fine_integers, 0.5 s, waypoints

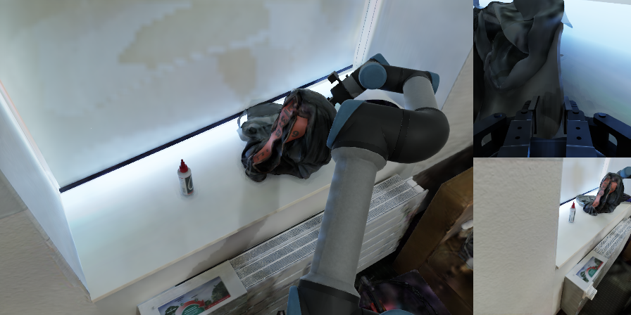R 775 -286 39, 16 71 -68, 68 -58 -45, 21. Camera -83 330 933, 64 -24 -73, -37 -93 -1
77471,-28552,3919,-22478,-8096,-5557,2100

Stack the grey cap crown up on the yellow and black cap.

77485,-28612,4072,-22477,-8097,-5562,19
